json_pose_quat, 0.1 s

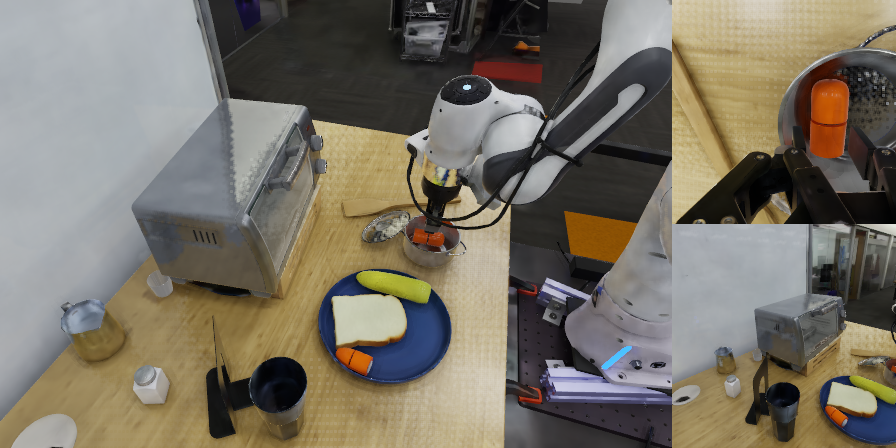R 359 -123 69, 2 -23 -97, -4 97 -23, 38. Camera 365 550 653, 22 -70 -68, -95 -30 0
{"arm": {"position": [0.359, -0.123, 0.069], "rotation": [0.007, -0.019, 0.993, -0.118], "gripper": 0.038}}

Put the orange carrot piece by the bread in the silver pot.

{"arm": {"position": [0.359, -0.083, 0.107], "rotation": [0.001, -0.016, 0.996, -0.083], "gripper": 0.039}}
